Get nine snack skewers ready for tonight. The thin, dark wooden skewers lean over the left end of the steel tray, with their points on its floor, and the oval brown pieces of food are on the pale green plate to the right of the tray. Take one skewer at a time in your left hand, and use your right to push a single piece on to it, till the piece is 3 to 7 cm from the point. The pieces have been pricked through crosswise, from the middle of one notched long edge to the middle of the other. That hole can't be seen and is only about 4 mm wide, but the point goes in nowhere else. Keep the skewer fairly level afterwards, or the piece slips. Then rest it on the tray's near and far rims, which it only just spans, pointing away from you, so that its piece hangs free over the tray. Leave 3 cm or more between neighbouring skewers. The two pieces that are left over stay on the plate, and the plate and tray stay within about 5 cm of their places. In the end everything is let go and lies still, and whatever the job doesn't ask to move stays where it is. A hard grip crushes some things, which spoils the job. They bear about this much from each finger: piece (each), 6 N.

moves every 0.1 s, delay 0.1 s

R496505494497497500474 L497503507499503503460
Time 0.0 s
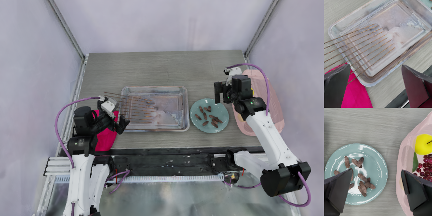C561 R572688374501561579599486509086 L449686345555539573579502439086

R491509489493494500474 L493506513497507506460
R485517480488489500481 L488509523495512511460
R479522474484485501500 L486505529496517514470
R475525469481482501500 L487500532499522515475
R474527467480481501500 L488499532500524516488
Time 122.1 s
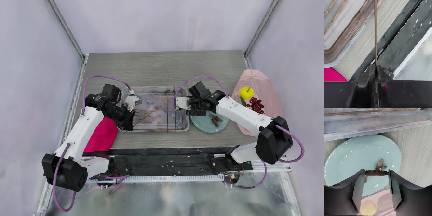C561 R540713367478590538500461592042 L460699333556583506563463432002

R477476520521473505500 L506495508502497497499
R475475519521472505500 L506495508503499497499
R475475518521472506500 L505495507503500498499
R472475518522472506500 L504495506503501498499
R470475518522471506500 L503496504
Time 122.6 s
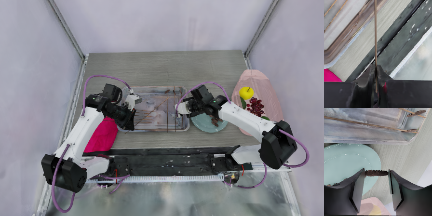C561 R535711371465583544474446580042 L462699333557582508565461435002

R468477517521474506500 L502496504
R468479516519478506500 L502497503
R470480514516482506500 L501497503
R473482512514484506500 L501497502
R478485509510488505500 L500498502
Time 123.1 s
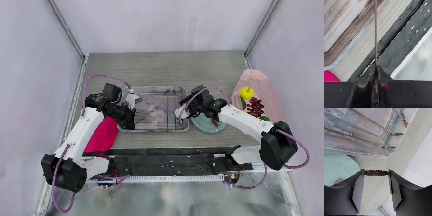C561 R528709375452574547458434562042 L462698334558581509565461434002

R481489506508490504500
R481489505507491504500
R481490504507491504500
R480491504507490504500
R481491504507490504500
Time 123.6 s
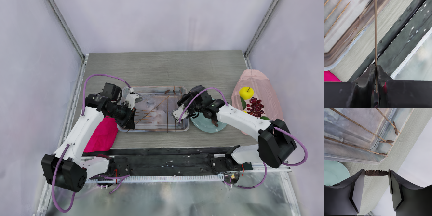C561 R524709376448571547453430554042 L462698334558581509565461434002

R483490504506492504500
R486489503505494504500
R488488502505495504500
R489488502504496504500
R490489501504496504500
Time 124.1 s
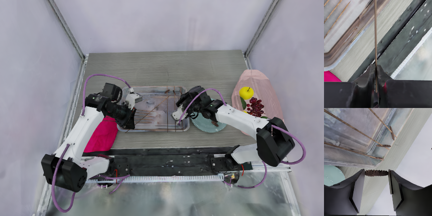C561 R522709377445570547451428550042 L462698334558581509564461434002

R491489501503496504500
R492490501503497504500
R495492501502498503500
R497493501
R499495501
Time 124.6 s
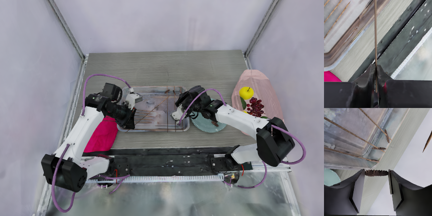C561 R519708377442567546452426547042 L462698334558581509564461434002

R500496500
R500497500
R500497501
R501497501
R501497501
R500497500
R500498501
R500499501
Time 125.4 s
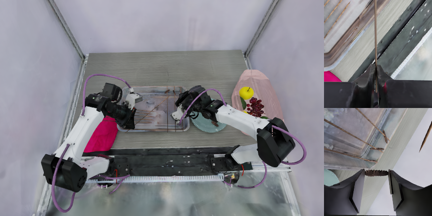C561 R519707377441566546452425546042 L462698334558581509564461434002

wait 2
R489490503500501499500
R479481505501503499500
R469472507501505499500
R468472509499507498500
R481486508497508497500
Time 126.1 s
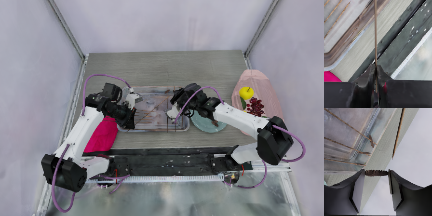C561 R511699378439563548453422542042 L462698334558581509564461434002

R494498506496507496500
R504508503495506495500
R506511502495505495500
R504509503496504497500
R502507503497503498500
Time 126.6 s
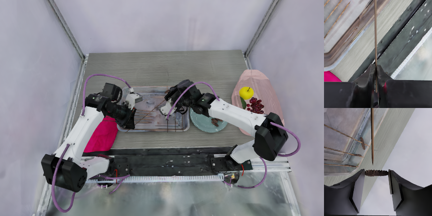C561 R507695379442564550454423544042 L462698334558581509564461434002

R502506502498503498500
R502506503498503498500
R501505502498503498500
R501503501
hold
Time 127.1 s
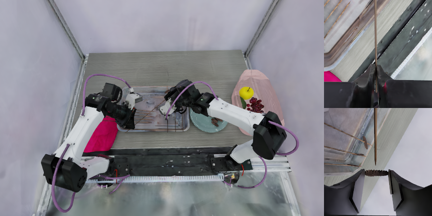C561 R507697379444566550453425547042 L462698334558581509564461434002

hold
hold
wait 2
R498498499
R497498497500498500500
R497498496
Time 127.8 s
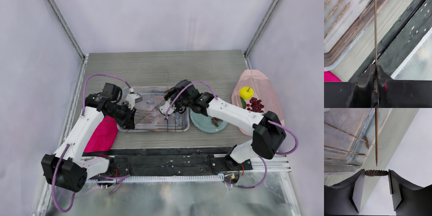C561 R507697379445567550453426548042 L462698334558581509564461434002

R497499496
R497500496500498500500
R497499496
R497499496500498501500
R497499496
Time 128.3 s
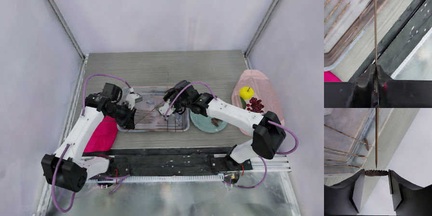C561 R506697378444567549452426547042 L462698334558581509564461434002

R496499495500498501500
R495499494500497501500
R494499493500497501500
R494499492500497501500
R493499492
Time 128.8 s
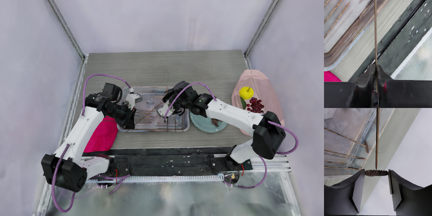C561 R504697377443567548452426546042 L462698334558581509564461434002

R493499492
R493499492500500501500
R494499493501502501500
R493499493
R494499494
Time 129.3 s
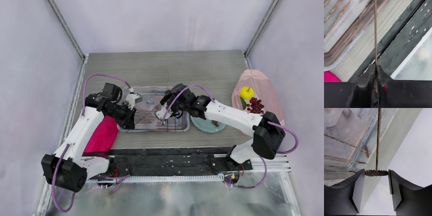C561 R501697373442567547451426545042 L462698334558581509564461434002

R496499497501503501500
R496499498
R494500497
R492500496
R490499494500501501500
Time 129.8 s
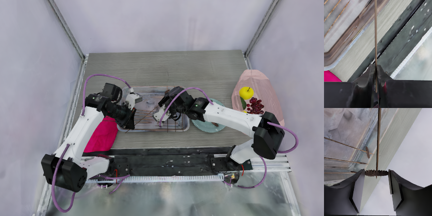C561 R500697371444567549452426546042 L462698334558581509564461434002

R489498494
R490498494 L501499502
R490499494 L501499502
R491499495500501501500 L501499502
R492500496
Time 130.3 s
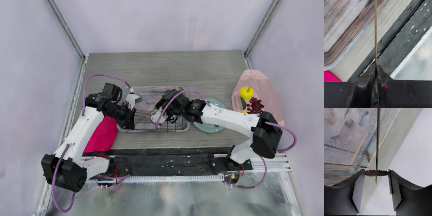C561 R497697368444567549452426546042 L462698334558581509564461434002

R494500497
R497500499
hold
hold
R501502502
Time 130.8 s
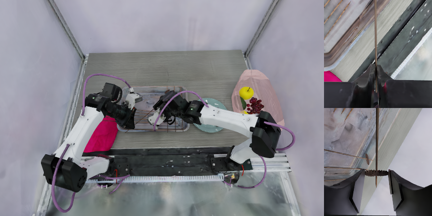C561 R495696367443566549453425547042 L462698335558581509564461434002

R501502501
R500502501
hold
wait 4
R500500500500501500519
R501499500501501500519
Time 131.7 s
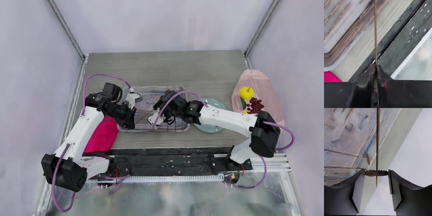C561 R495697367444567549453426547044 L462698335558581509564461434002

R504495497501501500514
R506491494
R514486489499501501500
R523482484497503502500
R533483484493509505500
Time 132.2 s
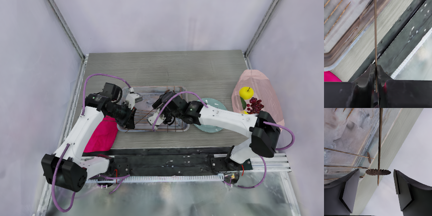C561 R496696366445567550453426548060 L462698335558581509564461434002

R540491485490513506500
R544506487486517506500
R548520489482520505500
R551526491480522505500 L505503503501495502499
R551525490479523506500 L509505506503492503499
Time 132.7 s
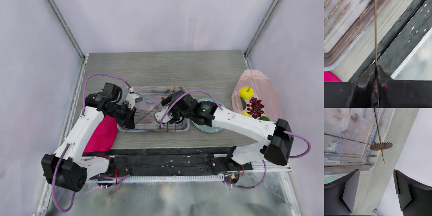C561 R507691363447567552469428562060 L463698335558581509564461434002

R549523488480522507500 L517509513505485506499
R547522486480521508500 L520513517507478508499
R546523486479521508500 L522518521507472509499
R546524485478521508500 L521519526508468510499
R545525484478520508500 L520518530510466510499
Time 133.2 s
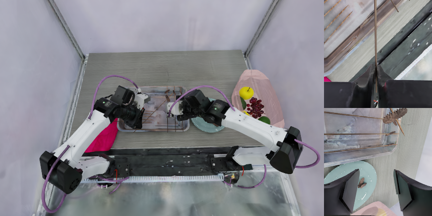C561 R524695362455572553497440580060 L472700337550584520574470440002

R544525482478520508500 L520519533511465510499
R543525481478519508500 L520521533510464511499
R541524481478519509500 L519521534511464511499
R541525480478519509500 L518518534512464510499
R540525479478518509500 L520511536515464509499
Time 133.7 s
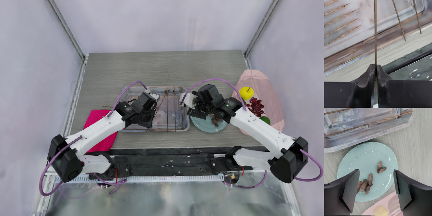C561 R540700362462578550527458587060 L482708342528588538592487464002

R538525478478518509500 L520507536516466507499
R537524477478518510500 L518508534515468507499
R535523477478517510500 L509516526511475506499
R532522476479515510500 L502520519508481504499
R521519477482510509500 L496517513507486503499
